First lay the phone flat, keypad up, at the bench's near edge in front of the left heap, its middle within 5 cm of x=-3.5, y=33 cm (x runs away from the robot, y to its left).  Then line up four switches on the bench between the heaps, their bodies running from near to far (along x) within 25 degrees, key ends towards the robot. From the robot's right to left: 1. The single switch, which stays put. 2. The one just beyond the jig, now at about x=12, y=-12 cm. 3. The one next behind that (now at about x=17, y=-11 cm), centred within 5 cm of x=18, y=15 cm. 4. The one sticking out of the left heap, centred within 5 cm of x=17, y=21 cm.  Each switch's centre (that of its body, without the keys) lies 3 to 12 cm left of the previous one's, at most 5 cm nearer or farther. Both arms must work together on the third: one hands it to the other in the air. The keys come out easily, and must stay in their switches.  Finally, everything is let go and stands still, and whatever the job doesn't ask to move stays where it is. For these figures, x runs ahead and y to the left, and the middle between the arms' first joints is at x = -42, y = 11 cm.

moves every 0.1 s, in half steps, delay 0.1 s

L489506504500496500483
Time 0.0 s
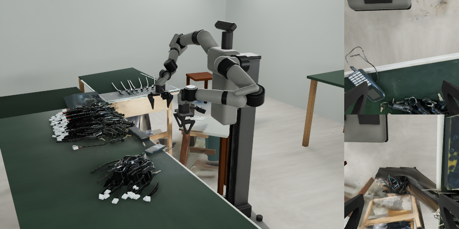C520 R485668745499600498407498464089e515582817 L517669664501600502533502406089e592612627

L477512510500490500483
L456520519500482500492e467526510
L438522526499478502500e455530514
L442512521499482504500
L440512523501480506500
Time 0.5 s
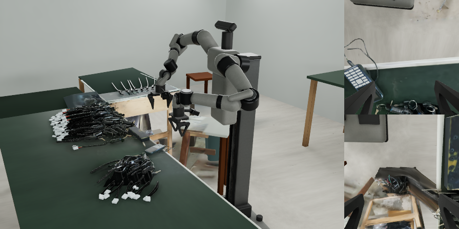C520 R485668745499600498407498464089e515582817 L509675668502600501545500410071e586618630

L439522524499476502500e454526518
L442526531500478500500e450516517
L431514528501478506500
L426516529501476506500
L439524534502480501500e448514523
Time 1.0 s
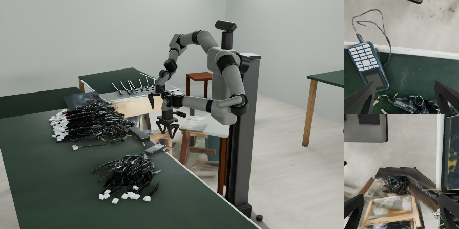C520 R485668745499600498407498464089e515582817 L495681672501600500562499422071e576625634

L450520533502482501500e451496516
L448506519501484506500
L454502515499488504500
L467508520500490503500e470488507
L477508518502492501500e470474500
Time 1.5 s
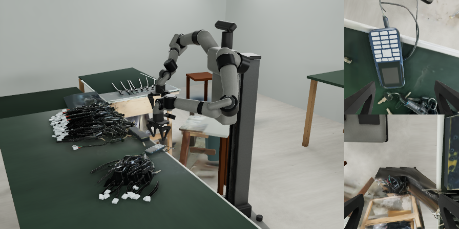C520 R485668745499600498407498464089e515582817 L485686677502600499573498432071e567627639

L474498508500494503500
L475496506500494503500
L484500515e480478500
L487502510500496503500e481470496
L484496505
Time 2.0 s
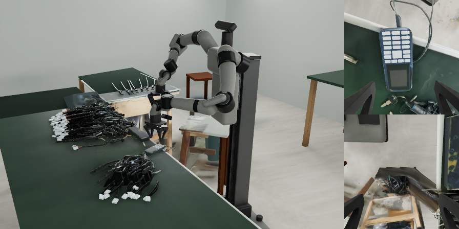C520 R485668745499600498407498464089e515582817 L481688679502600499576498435071e562623639

L483498502500496503500
L488504506
L489500512503498502500e483476500
L491500508e487474498
L492494501
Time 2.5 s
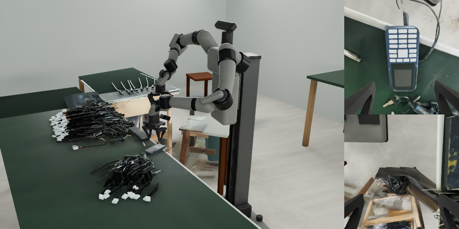C520 R485668745499600498407498464089e515582817 L480689680501600500577499437071e559620639

L492494497
L496498502
hold
hold
hold
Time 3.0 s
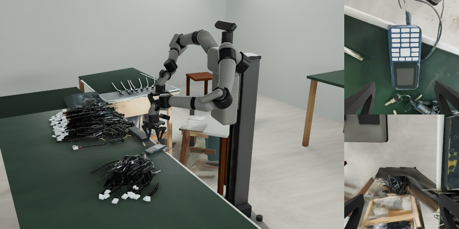C520 R485668745499600498407498464089e515582817 L479688680500600500577499437071e558618639

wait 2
L500510500
L498520499
L500538497
L500546503e490508510
L506538509e491504508
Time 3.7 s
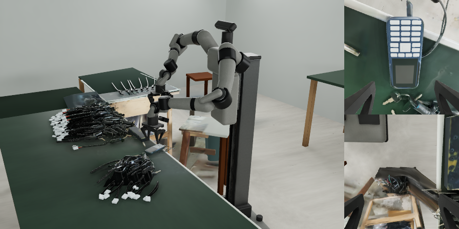C520 R485668745499600498407498464089e515582817 L477692678499600499579500438071e558619640

L502528507
L491518506
L497520508
L500520507
L504520508
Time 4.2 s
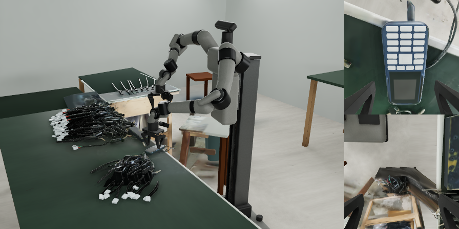C520 R485668745499600498407498464089e515582817 L478699678500600499578500438071e557620641

L504518508
L501516508
L503516510
L503514510
L503514510
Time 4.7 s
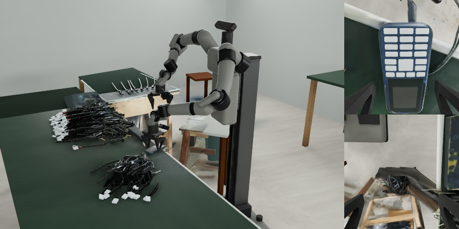C520 R485668745499600498407498464089e515582817 L478702678500600499578500438071e556622642

L503514510
L503510510
L503506510
L502504507
L502504507
L504504508
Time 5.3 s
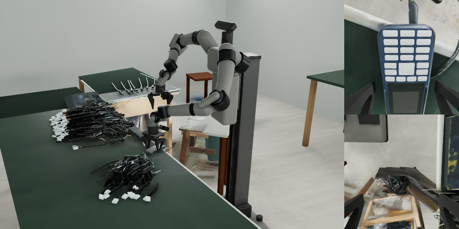C520 R485668745499600498407498464089e515582817 L478704678500600499578500438071e556622643

L502504507
L501502506
hold
hold
hold
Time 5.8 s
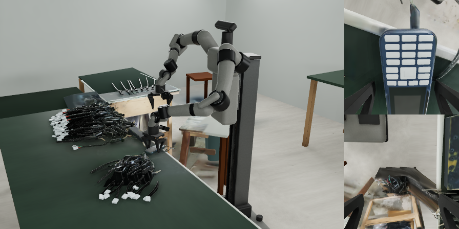C520 R485668745499600498407498464089e515582817 L478704679500600500578500437071e556623643

hold
L500500500500498500471
L501500498500498500471
L501500498498500499484
L501500498500500500495
L498498499500500500495
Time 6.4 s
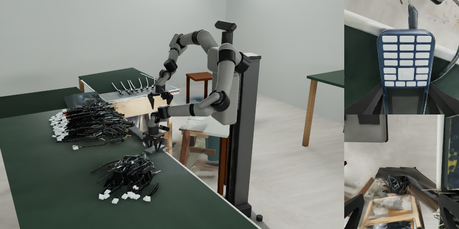C520 R485668745499600498407498464089e515582817 L478704679500600500578500437048e556623643

L498500499500500500495
L501488498498500499505
L500476500
L500452500
L500434490
L495452486
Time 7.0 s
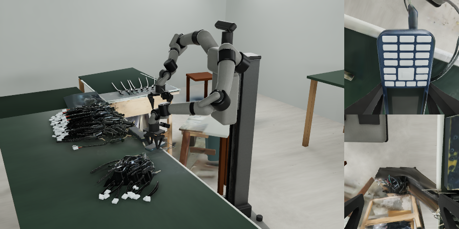C520 R485668745499600498407498464089e515582817 L479699681501600501578500437048e557622642

L495480486
L502498491
L504500491
L504500491
L503500492
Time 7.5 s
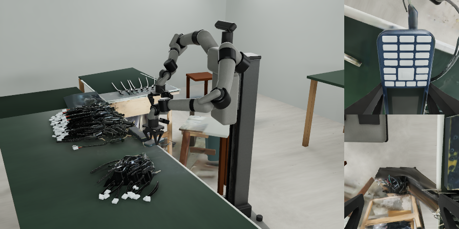C520 R485668745499600498407498464089e515582817 L478694680500600500578500437048e557619641

L501500496
hold
hold
hold
R490504497502496501460 L504500491
R481506496505490504460 L508500483
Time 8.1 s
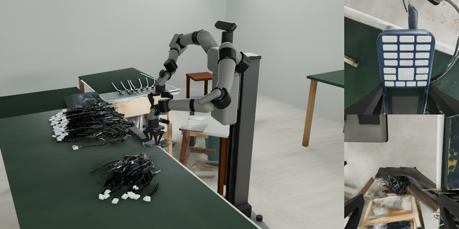C520 R484668745499600498407498464082e515582816 L478695679501600500578499437048e557619640

R460514490508480506460 L519502464500504500500
R448518483511470508477 L526500455502508501500
R438520483512468511492e472500464 L527500440502508504500
R442518481510470510500e472500464 L529500434500506503500
R455508484507480508500 L521500456
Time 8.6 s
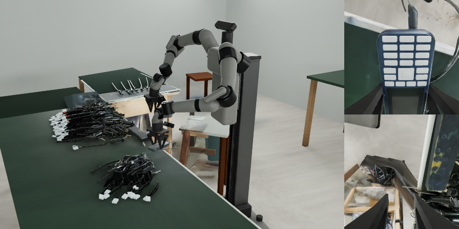C520 R473673743492600505416496445030e510583811 L485696668502600499575498434048e563615636

R456510485508478509500 L521498458500506503500
R448516483511472508500 L525498454502510504500
R458514489510480507500 L522498454500506503500
R460514487510478507500 L523500450500504503500
R449518484511472508500 L525502446503508502500
